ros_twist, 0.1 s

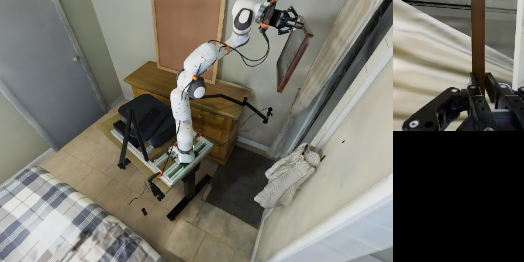R 355 494 961, 94 31 -14, -11 -11 -99, 17. Camera 652 -603 1281, -46 51 -73, 74 67 0

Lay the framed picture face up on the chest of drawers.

twist: {linear: {x: -0.108, y: 0.067, z: -0.069}, angular: {x: -0.08, y: -0.03, z: -0.22}}
gripper: {position: 0.000}
